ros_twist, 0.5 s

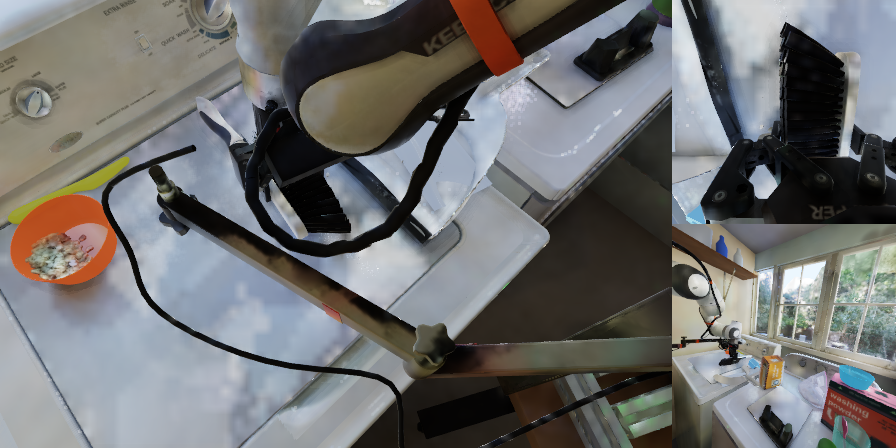R 532 -379 40, 7 5 -100, 97 23 8, 72. Camera 566 -62 533, -13 -44 -89, -96 28 0

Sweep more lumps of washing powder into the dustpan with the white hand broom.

twist: {linear: {x: -0.004, y: 0.001, z: -0.010}, angular: {x: 0.01, y: 0.01, z: 0.00}}
gripper: {position: 0.032}
